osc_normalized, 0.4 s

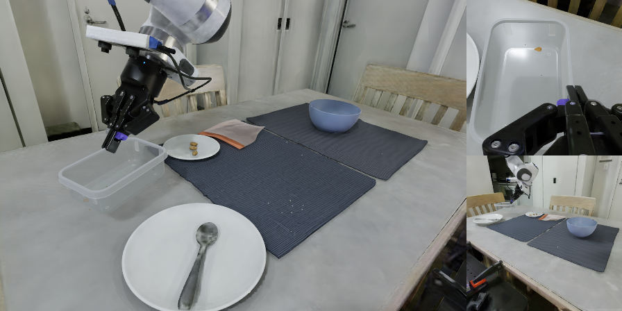R 670 371 96, -22 63 -74, 94 35 1, 4. Camera 194 504 324, 66 -59 -47, -65 -76 5

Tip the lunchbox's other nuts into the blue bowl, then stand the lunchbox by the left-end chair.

[-0.001, -0.003, -0.137, -0.005, 0.000, -0.002, 1.00]
